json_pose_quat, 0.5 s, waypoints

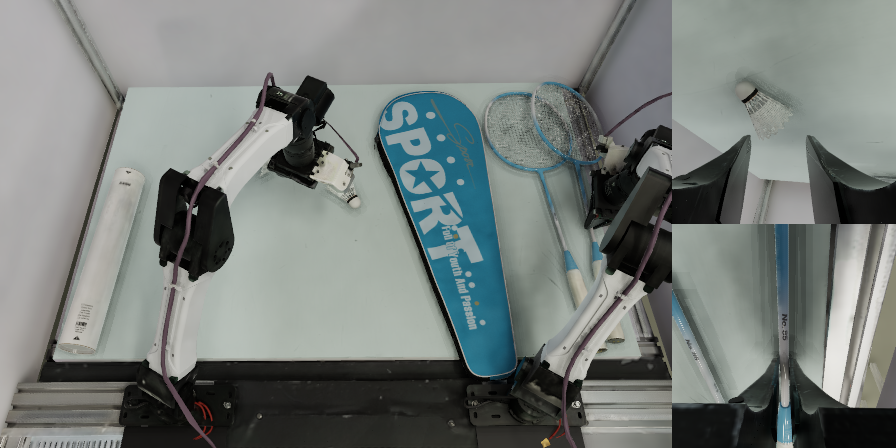R 366 -507 18, 28 8 -96, -7 -99 -10, 7. L 454 121 111, 24 -1 -97, -88 42 -22, 42. Camera -183 3 947, 51 2 -86, 0 -100 -2
{"right": {"position": [0.366, -0.507, 0.018], "rotation": [0.045, -0.988, 0.040, -0.140], "gripper": 0.007}, "left": {"position": [0.454, 0.121, 0.111], "rotation": [0.100, -0.533, 0.838, -0.069], "gripper": 0.042}}

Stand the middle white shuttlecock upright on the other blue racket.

{"right": {"gripper": 0.000}, "left": {"position": [0.418, -0.011, 0.079], "rotation": [0.149, -0.308, 0.939, -0.016], "gripper": 0.040}}
